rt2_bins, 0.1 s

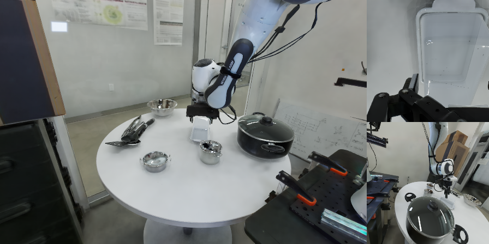R 682 -6 84, 25 -24 -94, 70 72 0, 86. Camera 38 551 499, 74 -51 -44, -56 -83 2

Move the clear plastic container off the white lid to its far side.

0 128 128 128 128 128 128 0
